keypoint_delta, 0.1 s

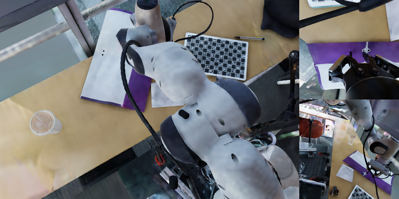R -4 962 475, 0 100 -1, -23 -1 -97, 45. Camera 989, 0 97 25, 100 0 0

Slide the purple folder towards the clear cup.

R508505498501500499504501508
